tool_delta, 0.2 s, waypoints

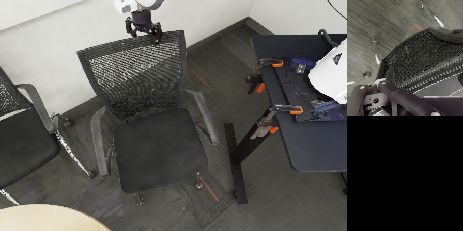R -120 594 688, 2 100 -5, 95 -4 -32, 88. Camera 755, 0 87 48, 100 0 0

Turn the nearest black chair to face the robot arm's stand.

R493470488503505473500
